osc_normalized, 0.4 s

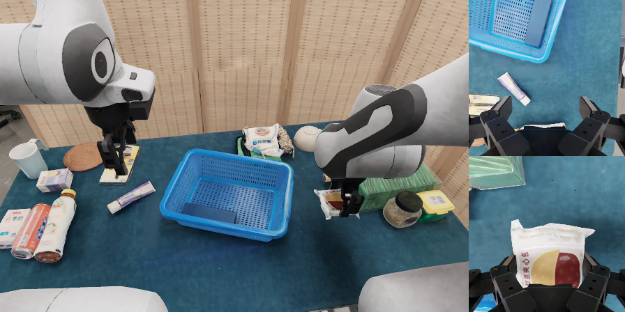R 344 -248 130, -2 2 -100, -100 -3 2, 74. L 339 253 322, 4 1 -100, -100 -1 -4, 85. Camera -106 46 737, 72 -3 -69, -4 -100 0

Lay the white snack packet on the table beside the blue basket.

[-0.025, -0.058, -0.304, -0.007, -0.006, 0.014, -0.74, 0.000, 0.000, 0.000, 0.000, 0.000, 0.000, -1.00]
